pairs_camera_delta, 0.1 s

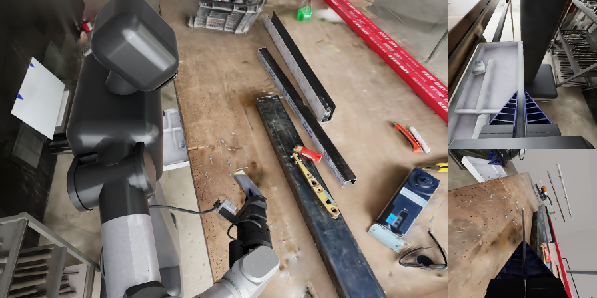R 80 132 884, -6 -56 83, 47 -75 -46, 4. L -310 -58 1244, 18 98 -1, -97 18 -15, 14. Camera 871, 0 -62 -79

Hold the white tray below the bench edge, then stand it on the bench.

R: position x=+0 y=+0 z=+0 grip=-4 | L: position x=+5 y=-3 z=+2 rotation rx=+0.1 ry=+0.2 rz=-0.1 grip=-14
